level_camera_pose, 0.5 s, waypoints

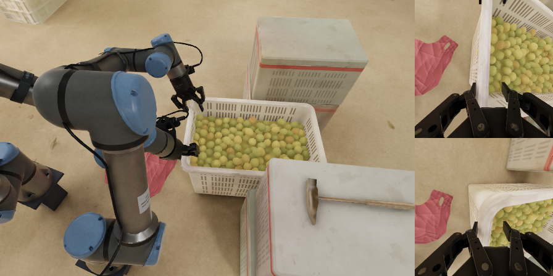R -49 793 696, 37 88 -30, 92 -39 0, 56. L -66 787 472, 37 87 31, 92 -39 0, 56. Camera 1073, 0 82 57, 100 0 0
R488698424537588470592461500056 L483697368537587531592461500056

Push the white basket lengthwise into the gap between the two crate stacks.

R490698424538587470592460500056 L484697369539587531591459499056
